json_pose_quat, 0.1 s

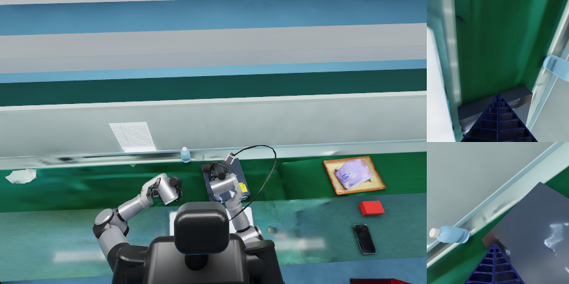R 550 -103 174, 76 3 -65, -37 -80 -47, 0. L 437 106 150, 39 -7 -92, 91 15 38, 0. Camera -139 -49 1429, 56 -2 -83, -5 -100 0
{"right": {"position": [0.550, -0.103, 0.174], "rotation": [0.146, -0.865, 0.280, -0.390], "gripper": 0.000}, "left": {"position": [0.437, 0.106, 0.150], "rotation": [0.176, 0.644, 0.737, 0.103], "gripper": 0.000}}

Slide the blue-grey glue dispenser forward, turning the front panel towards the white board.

{"right": {"position": [0.551, -0.090, 0.169], "rotation": [0.158, -0.856, 0.308, -0.383]}, "left": {"position": [0.429, 0.123, 0.154], "rotation": [0.174, 0.644, 0.738, 0.103]}}
